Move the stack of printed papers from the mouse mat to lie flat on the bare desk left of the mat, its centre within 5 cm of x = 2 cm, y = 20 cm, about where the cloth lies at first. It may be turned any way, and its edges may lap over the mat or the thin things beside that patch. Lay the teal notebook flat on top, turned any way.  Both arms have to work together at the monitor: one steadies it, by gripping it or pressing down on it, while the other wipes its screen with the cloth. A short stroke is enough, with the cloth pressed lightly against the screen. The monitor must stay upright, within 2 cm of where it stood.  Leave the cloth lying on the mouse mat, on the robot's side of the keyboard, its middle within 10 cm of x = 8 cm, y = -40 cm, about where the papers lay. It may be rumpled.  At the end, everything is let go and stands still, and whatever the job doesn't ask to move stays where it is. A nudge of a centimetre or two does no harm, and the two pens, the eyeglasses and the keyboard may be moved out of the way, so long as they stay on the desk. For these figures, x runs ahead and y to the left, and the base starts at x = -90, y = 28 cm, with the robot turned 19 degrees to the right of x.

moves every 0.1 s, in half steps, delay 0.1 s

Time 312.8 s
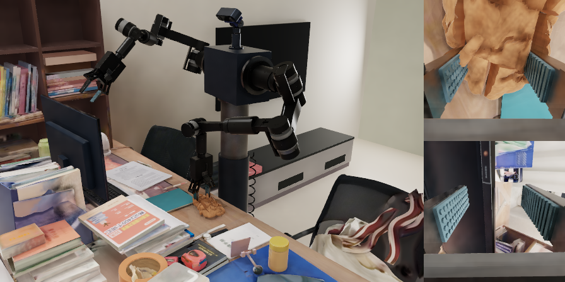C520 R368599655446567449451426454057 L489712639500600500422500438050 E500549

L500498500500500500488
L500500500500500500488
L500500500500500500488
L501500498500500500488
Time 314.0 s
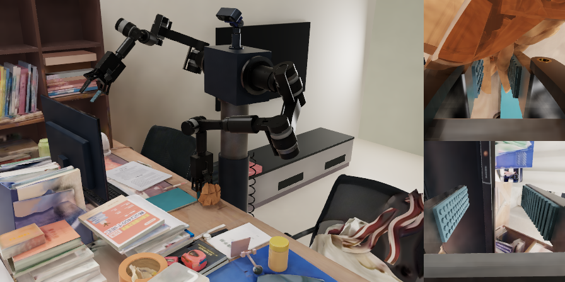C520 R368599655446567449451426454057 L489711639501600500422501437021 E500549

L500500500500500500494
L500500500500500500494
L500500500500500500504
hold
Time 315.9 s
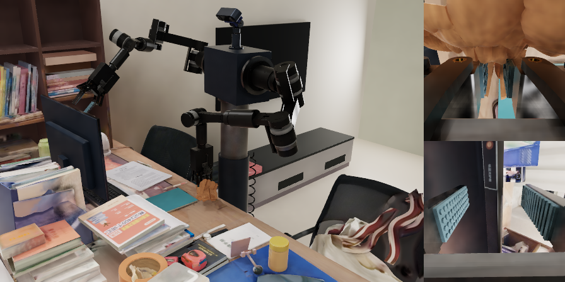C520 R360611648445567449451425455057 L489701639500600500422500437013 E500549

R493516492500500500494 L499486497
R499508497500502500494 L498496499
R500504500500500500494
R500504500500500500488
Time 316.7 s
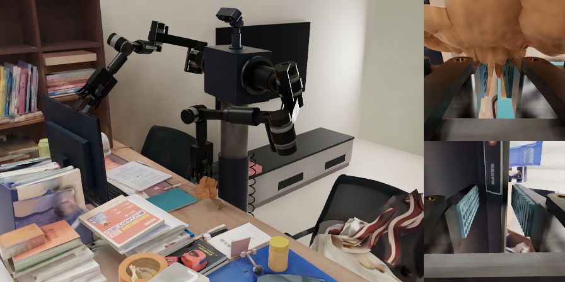C520 R359614647446567449451426455032 L489699638500600500422500437013 E500549

R501502498500500500488
R500498500500500500488
R500500500500500500494
R499500502500500500494
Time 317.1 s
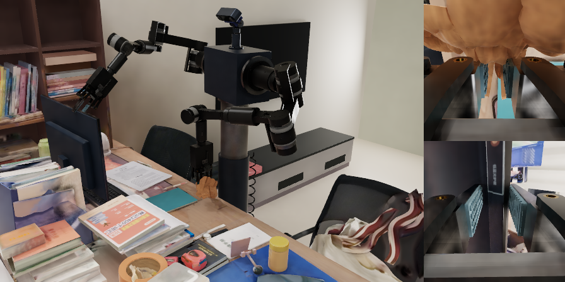C520 R359614647445567450451426454027 L489699638500600500422500437013 E500549

R500500500500500500494
R501500498500500500504
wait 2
L499484497
L499466497
L489438499
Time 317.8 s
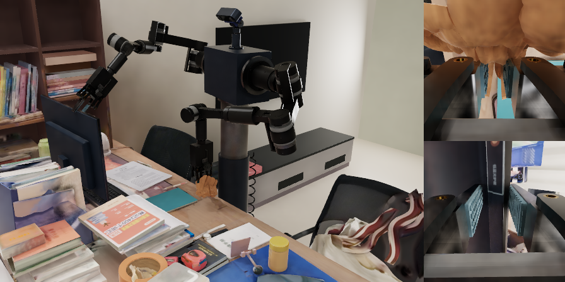C520 R359614647445567450451426454027 L489695638501600500422501437013 E500549

L480412498
L458402498498502504500
L441396500497504505500
L428412502487524520500
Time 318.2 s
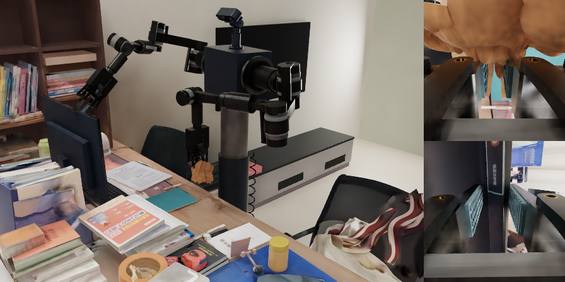C520 R359614647445567450451426454027 L481675638499600499422499438012 E500549

L419428506476542532500
L407442508473546538500
L394450511473546538500
L386458513474546536500
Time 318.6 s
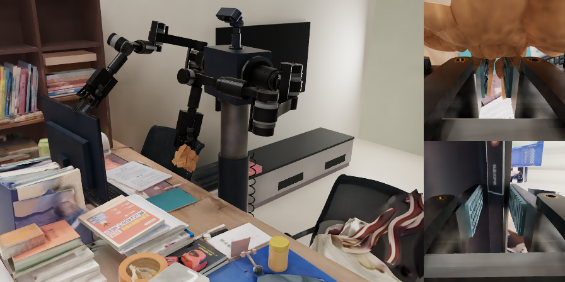C520 R359614647445567450451426454027 L461662639471594485410467470012 E500549

L380462515474546536500
L379464514473544538500
L380464515473544538500
L380464516474546536500
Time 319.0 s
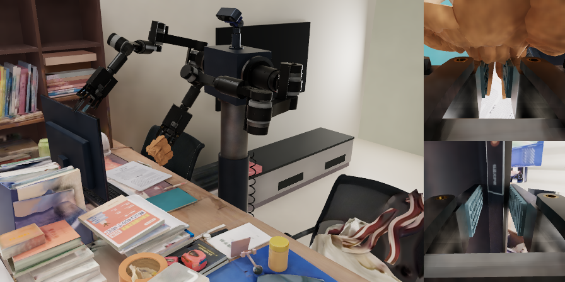C520 R359614647445567450451426454027 L435653642440578483420441511012 E500549

L382464516474546536500
L389472512476542535500
L394474506477538533500
L415486502487524520500
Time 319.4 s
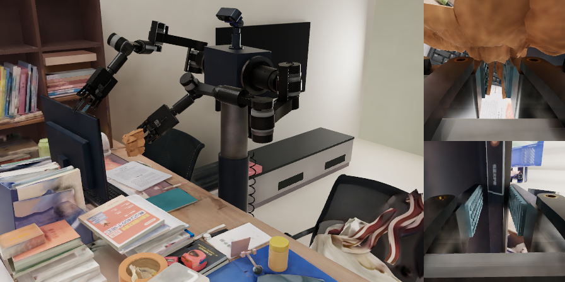C520 R359614647445567450451426454027 L410646646418557494448429547012 E500549

L432496495495510509500
L438500493498504504500
L440502493
L440504493502502501500
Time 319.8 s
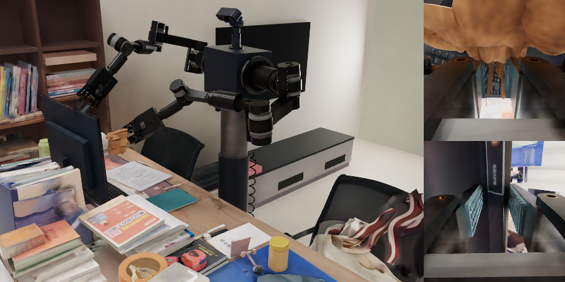C520 R359614647445567450451426454027 L396646643415553496453428550012 E500549

L439506490
L451506489
L462504495
L480502498
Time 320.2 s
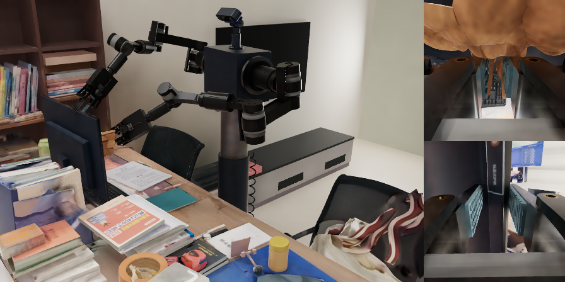C520 R359614647445567450451426454027 L385647642415553498454427550012 E500549

L495500502
hold
hold
hold
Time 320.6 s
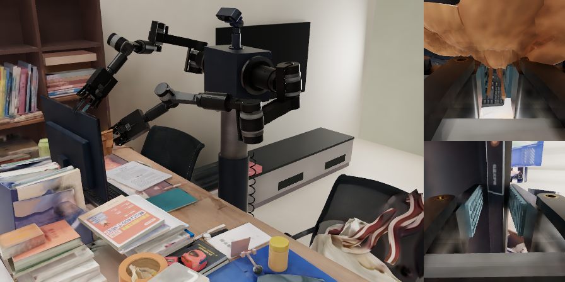C520 R359614647445567450451426454027 L384647643415553499454427550012 E500549

hold
hold
hold
hold
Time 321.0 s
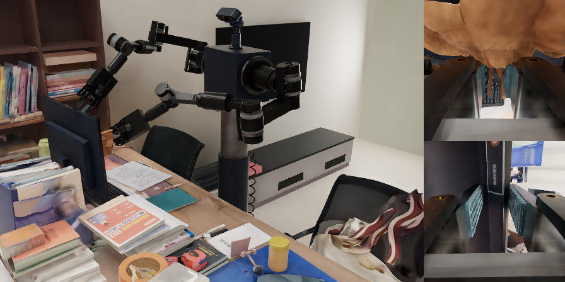C520 R359614647445567450451426454027 L384647643415553499454427550012 E500549

hold
hold
hold
hold
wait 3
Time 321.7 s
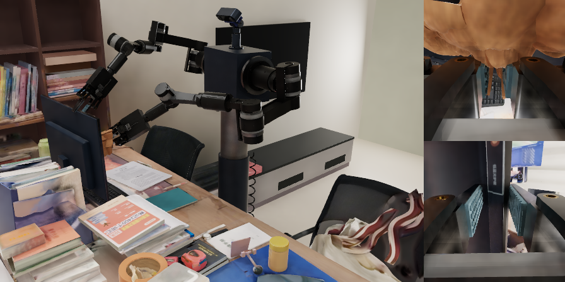C520 R359614647445567450451426454027 L384647643415553499454427550012 E500549

hold
hold
hold
hold
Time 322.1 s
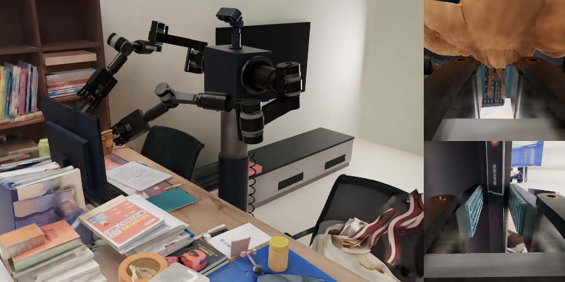C520 R359614647445567450451426454027 L384647643415553499454427550012 E500549

hold
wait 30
L487506502502498501500
L474510506503500504500
L462516516503500504500
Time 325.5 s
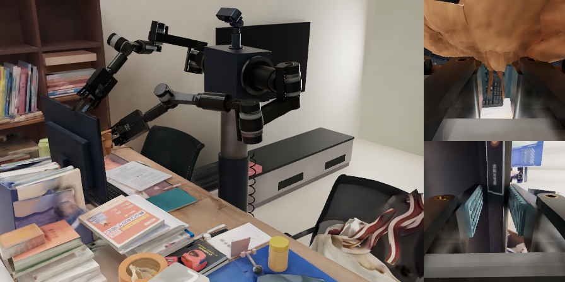C520 R359614647445567449451425455027 L382649643415552499454426549011 E500549

L456520522503500504500
R502502501502500501504 L459520530503502504500
R502502501500500500504 L461522533503500504500
L463522534503500504505 B500499494
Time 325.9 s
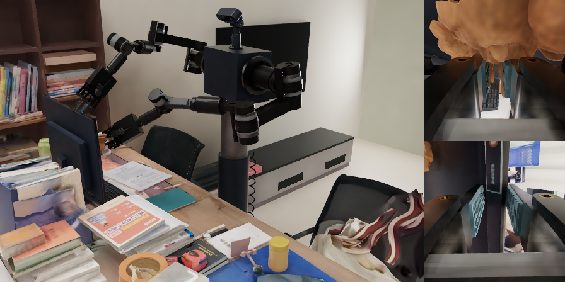C520 R359613645445566449451425456023 L374653648413550500455423545010 E500549

R503502499 L463522537503502504500 B500499492
R504504497 L468518528503500504505 B500499490
R505504498 L474514522 B500499488
R505502499 L486506513 B500499487
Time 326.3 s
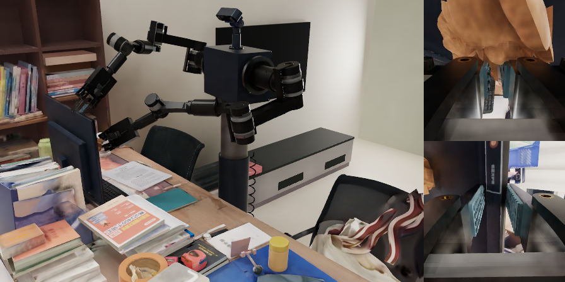C520 R359613644445566449450425457023 L368657653412548500457421543009 E500549

R505504499 L495500501 B500499486
R505504499 L498500496 B501499485
R504502498 B501499485
R504502498 L498498496 B501499484
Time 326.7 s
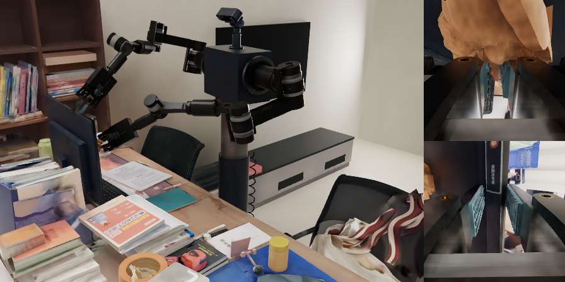C520 R359613644445566449450425456023 L368657653412548500457421543009 E500549

R505504499 L499500495 B501499484
R505504499 L500500496 B501499483
R505502499 L500498496 B501499482
R505502499 L499498495 B501499482
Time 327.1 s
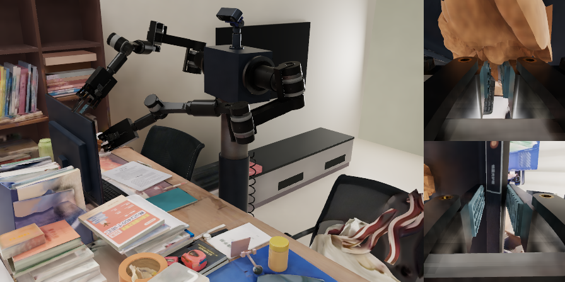C520 R360613643445566448451425456024 L368657653412548500457421543009 E500549

R504504498 L499498495 B501499485
R506504497 B501499491
R502504501
R501504503
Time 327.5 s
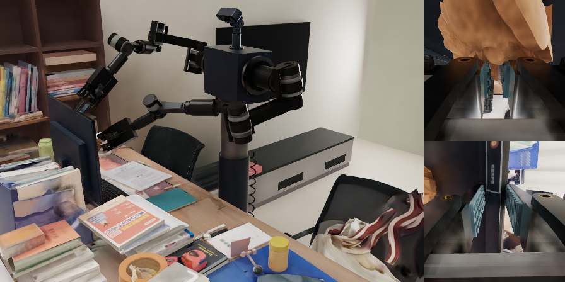C520 R360612645445566448451424457023 L367658655412548501457421544009 E500549

R500504504
R500504504
R501504503 L496516503
R501504503 L494534506497502498500
R500504504 L493550508494500494500
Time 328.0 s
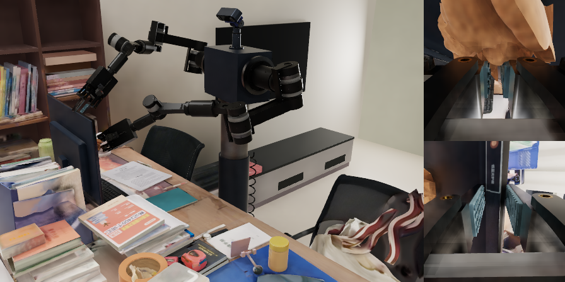C520 R360612645445565448451424457023 L366660657412548501458422546009 E500549

R501504503 L492560510493500492500
R500504504 L491562511492500493500
R500502504 L492560510494498494500
R500504504 L495552509496500495500
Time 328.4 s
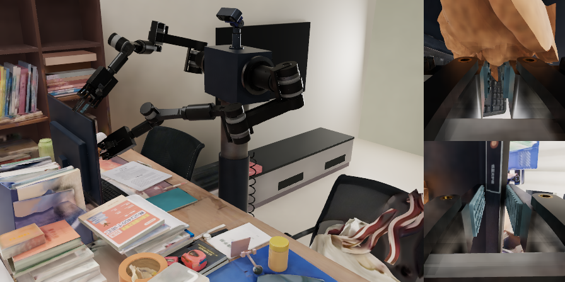C520 R360613645445566448451424457023 L364673659415552498454427550009 E500549

R500504504 L495544509496500495500
R498502504 L496524503
R498504504 L500504500
R501504503
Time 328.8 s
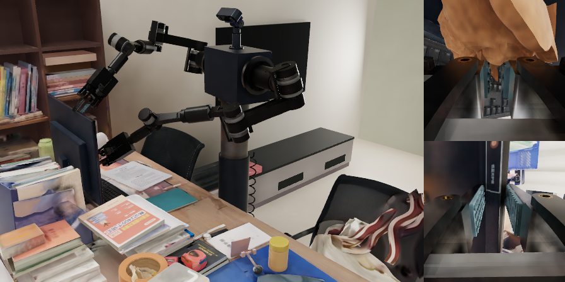C520 R360613645445566448451425456023 L363679660416554497453429551009 E500549

R501504503
R500504504
R500504504
R498504504
R498504504
R500504504
R500504504
R500504504
R500504504
R500504504
R498504504 L515502506495504497500
R498504504 L531502515489510494500
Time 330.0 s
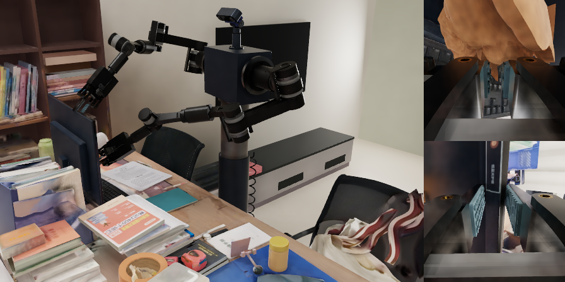C520 R361613645445566448451425456023 L365679660416555497452430554009 E500549

R497504501 L557506520478518490500
R495504497 L580514521467526486500
R496504500503498499515 L560516508465528485500
R500502504503498499515 L533516493467528486500
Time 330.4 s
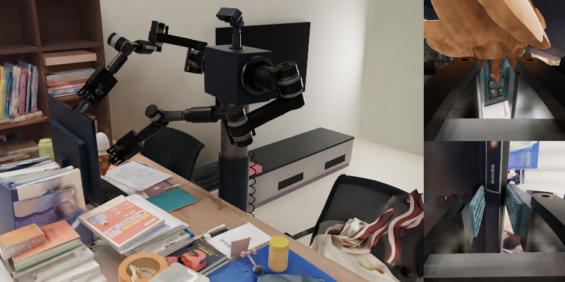C520 R360613645446566448452425455025 L377681663421562498459450576009 E500549

R502502505503502499533 L525516491467528486500
R501498503502500501525 L525518488467528484500
R511488508500500500516 L524522486469526485500
R518478517 L521524482468526487500
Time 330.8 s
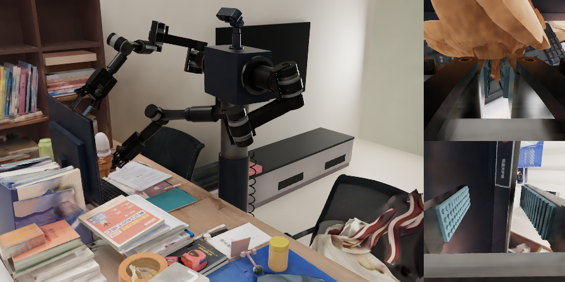C520 R360613647446567449450426455057 L382685660428569498475477594009 E500549

R531458535 L521524482467528486500
R544442549 L521522482467528484500
R522466576498502504494 L521522482467528486500
R493498601496504507494 L522524485467526486500
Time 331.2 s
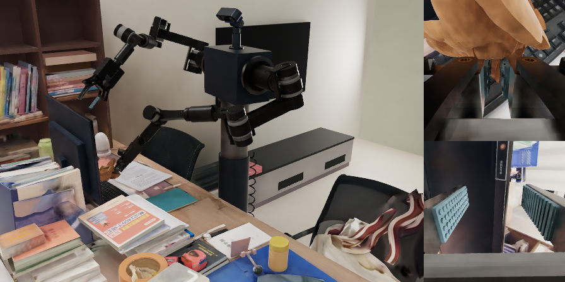C520 R367604657445566449451425456057 L387690655434575493496505600009 E500549

R462532607496508507488 L520524484476518489500
R446552598497508505492 L519526486488510493500
R438558601497508505488 L522530485495506497500
R443560596494508506492 L525532484
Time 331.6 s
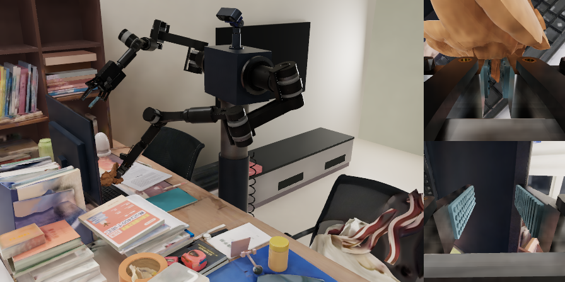C520 R358613679439562450452422461041 L391696651438578490507518598009 E500549

R442568594494508506488 L523532483
R438572589495510504492 L519528483
R438576580498506504488 L511516492500500500540
R438580576499504502494 L503506499500498500540
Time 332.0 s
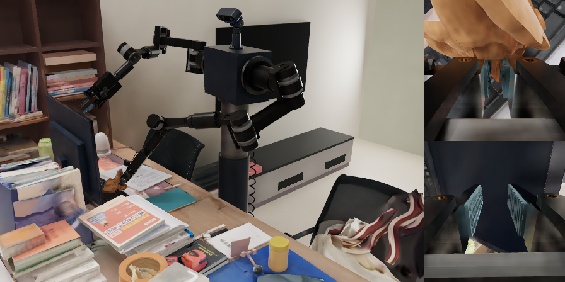C520 R345627697434558452453418466025 L395702647438578490507519598018 E500549

R438588568500502500491 L501502503502498501540
R435592565500500500495 L501500503502500501539
R433592557500502500491 L499500502500500500526
R433594552501502498495 L500500504500500500515
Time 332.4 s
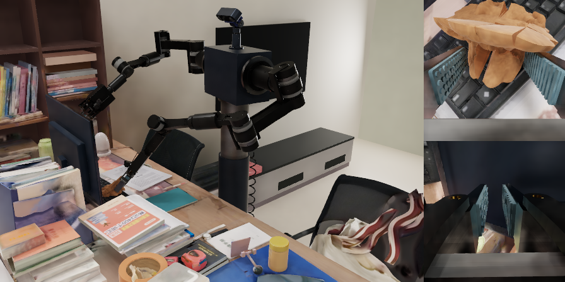C520 R331646711433557452453418467014 L395702648438578490506518598072 E500549

R436594547501500498493
R437594548
R441586545
R449576539
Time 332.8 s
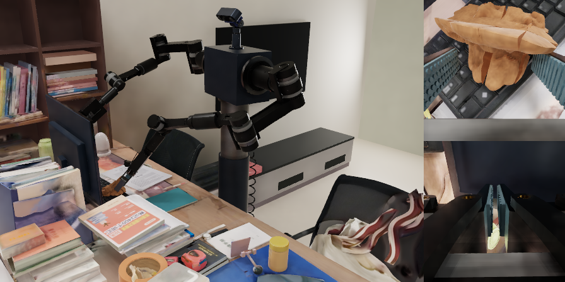C520 R317665721433557452453418466004 L395702648438578490507518598075 E500549

R465556527500500500495
R477536517500500500495
R489518508
R499506502
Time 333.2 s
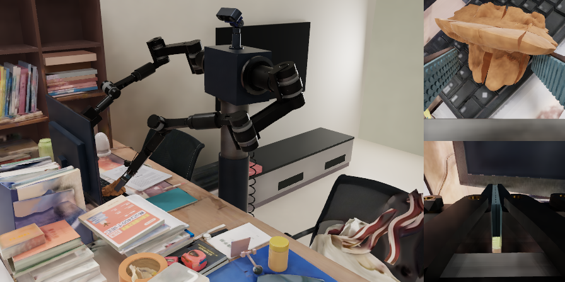C520 R311673725433557453454418466000 L395702648438578490506518598075 E500549

hold
R500500500500500500504
hold
hold
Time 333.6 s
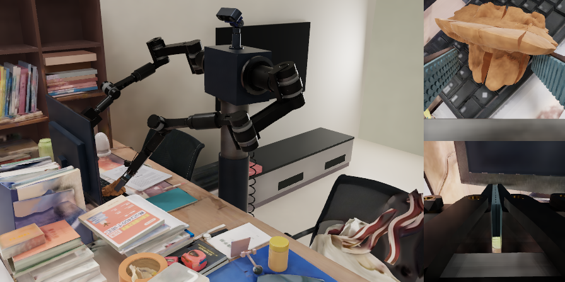C520 R311673725433557452453418466000 L395702648438578490506518598075 E500549

hold
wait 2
R493502492 L512490502
R485506481 L523478503
R485506478 L538462502
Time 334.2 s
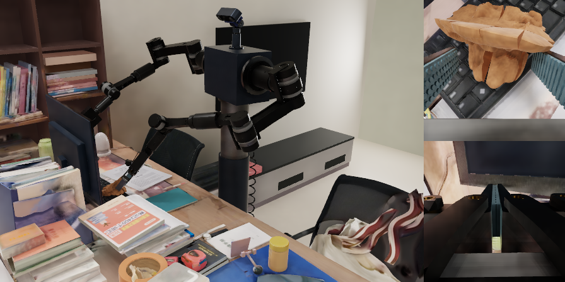C520 R310674724433557453453418466000 L398700649438578490507518598075 E500549

R486504479 L550450509
R488502484 L556452501
R488500489 L563456498
R488500489 L553472495508480498500
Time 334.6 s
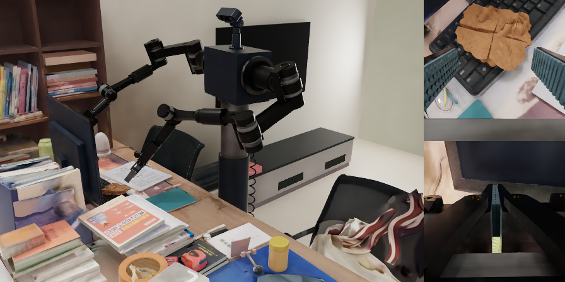C520 R307675720434558452453418466000 L410690651438578490507518598075 E500549

R490500490 L541488488519458494500
R491500488 L537494491522450494495
R488500489 L540498490522446494495
R500500500 L500500500500500500495 B500500500
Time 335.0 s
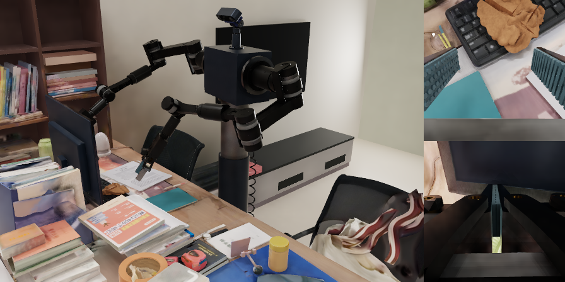C520 R305675719433558453453418466000 L419688648447583481469502595070 E500549

R500500500 L500500500500500500500
R496500500 L514500496510480499500
L504500500
hold
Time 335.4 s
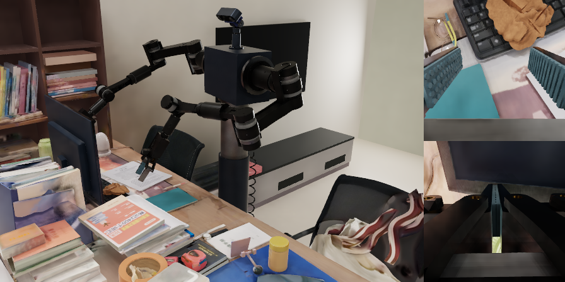C520 R305675719433557452453418467000 L419688647447583481469502595069 E500549

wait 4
R498502499 L506500497503492499500
R496500498 L512502495505484498500
R496500498 L523504492513470498500
R496500498 L532504488518458496500
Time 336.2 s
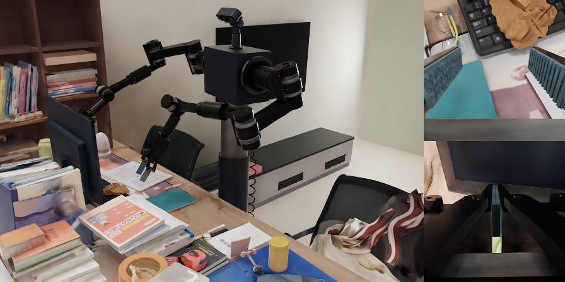C520 R304675719433557452453418466000 L422688647451585479456496590069 E500549

R495500497 L537506486522450494495
R493500496 L541506483524444493495
R493500496 L541506483524444493490
R493500496 L541506483524444493494
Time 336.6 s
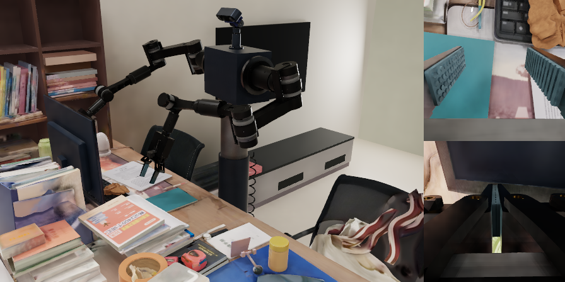C520 R303675718433557453453418467000 L430690644464591478423485563062 E500549

R495500497 L543508483524444493493
R495500497 L544508483524442493500
R494502494 L542506482524442493495
R493500496 L542506482524444493500
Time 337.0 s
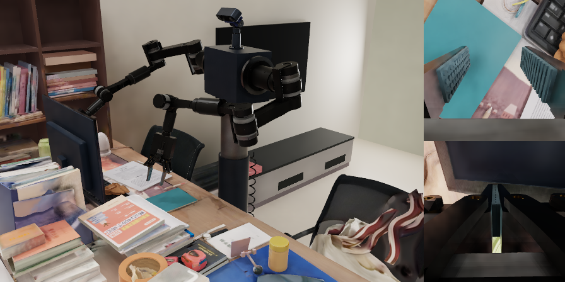C520 R303675718433557453453418467000 L439691641479596483404482519054 E500549

R500500500 L500500500500500500500 B500500500
R500500500 L500500500500500500500
R496500495 L512502500508482498500
L506502494503494499500
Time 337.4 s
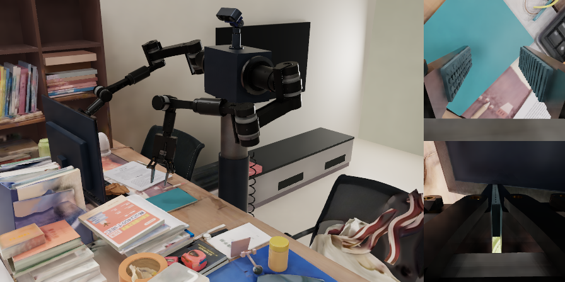C520 R301675718433558453453418467000 L442692639482597485402483507051 E500549

hold
hold
hold
hold
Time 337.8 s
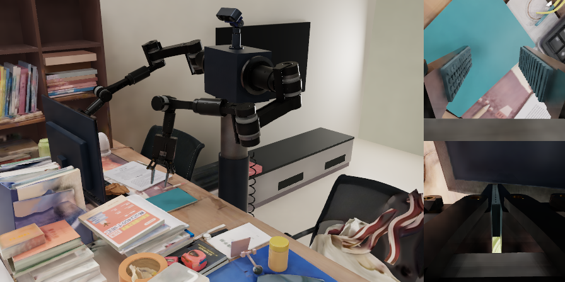C520 R301675718433557452453418467000 L442692639482597485402483507051 E500549

hold
R515498510 L507500499503492499500
R529494522 L511502497506484497500
R556488539 L523504492514470496500
R579486552 L532504488519458494500
R603494524506498497500 L537506482522450494495
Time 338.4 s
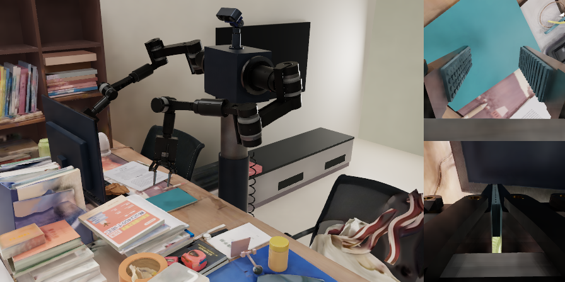C520 R313672723434557452453418467000 L447692637488599491402486483051 E500549

R615504499511498492500 L544508483524442493495
R617512465509496491500 L541508483523448492491
R612518449510498490500 L535506485521454495495
R610522443510498490500 L525504488515466497500
